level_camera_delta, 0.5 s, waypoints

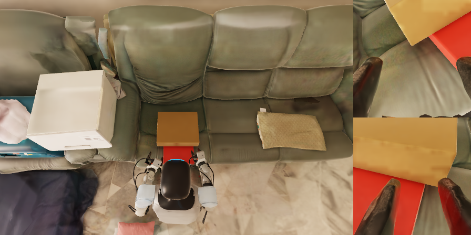R 140 1215 176, -30 48 83, 95 9 29, 41. L -128 1230 143, 17 50 85, 85 35 -38, 81. Camera 1797, 1 95 33, 100 -1 0

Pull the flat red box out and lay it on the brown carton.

R444511513500471503466 L522495460512532537500
